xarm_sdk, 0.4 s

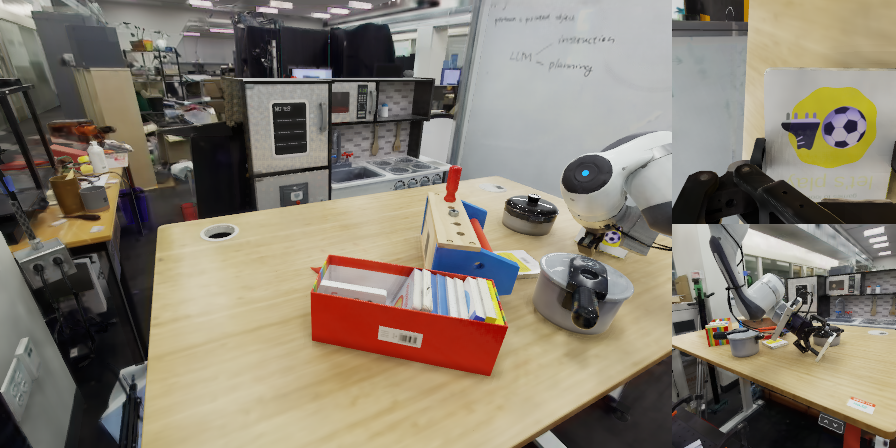R 509 -270 44, 7 -83 -56, -5 56 -83, 89. Camera 249 639 392, 77 -46 -45, -51 -86 2
arm.set_servo_cartesian([508.9, -269.9, 43.6, -124.0, -0.3, -174.9])
arm.set_gripper_position(850)

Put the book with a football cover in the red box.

arm.set_servo_cartesian([510.2, -271.6, 37.7, -123.3, -0.2, -175.8])
